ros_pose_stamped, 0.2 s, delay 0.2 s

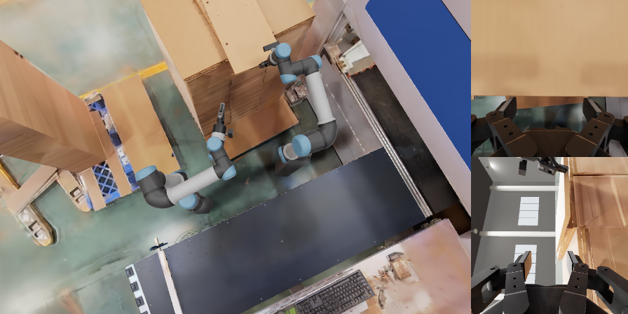R -354 -22 551, -85 53 0, 0 1 -100, 45. L -518 356 500, -34 1 -94, 3 100 0, 85. Camera 196 -194 1941, -18 8 -98, 42 91 0
right_pose: {position: {x: -0.3545, y: -0.0219, z: 0.5514}, orientation: {x: -0.617, y: -0.344, z: 0.339, w: 0.621}}
right_gripper: {position: 0.0450}
left_pose: {position: {x: -0.5178, y: 0.3561, z: 0.4995}, orientation: {x: -0.015, y: -0.985, z: -0.002, w: 0.171}}
left_gripper: {position: 0.0847}

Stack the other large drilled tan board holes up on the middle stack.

right_pose: {position: {x: -0.3545, y: -0.0219, z: 0.5516}, orientation: {x: -0.618, y: -0.344, z: 0.339, w: 0.621}}
right_gripper: {position: 0.0452}
left_pose: {position: {x: -0.5483, y: 0.3641, z: 0.4984}, orientation: {x: -0.006, y: -0.985, z: -0.001, w: 0.170}}
left_gripper: {position: 0.0849}
